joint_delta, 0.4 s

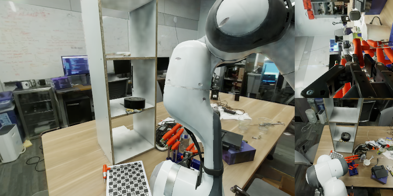R joints 14 39 19 -140 -88 81 90, 411 -32 193, 43 -90 -4, 1 5 -100, 13. Camera 82 436 628, 78 -56 -29, -58 -81 0

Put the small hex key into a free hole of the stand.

R502535484519484500525487
